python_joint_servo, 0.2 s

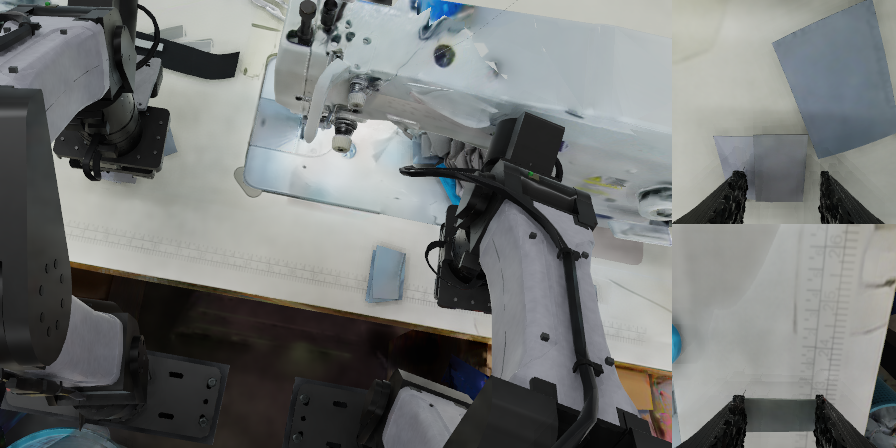R joints -10 73 34 -48 7 78, 177 -193 36, 3 -14 -99, -100 -3 -2, 35. L joints 11 91 45 -43 -3 6, 235 193 18, 0 4 -100, 7 -100 -4, 38. Camera -3 -2 708, 30 -7 -95, 17 -98 12
right.servo_j([-0.171, 1.272, 0.601, -0.845, 0.125, 1.353])
right.gripper.move(0.035)
left.servo_j([0.196, 1.593, 0.792, -0.759, -0.047, 0.111])
left.gripper.move(0.038)

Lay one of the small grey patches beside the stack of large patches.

right.servo_j([-0.167, 1.310, 0.553, -0.798, 0.129, 1.383])
right.gripper.move(0.032)
left.servo_j([0.197, 1.601, 0.783, -0.740, -0.046, 0.113])
left.gripper.move(0.037)
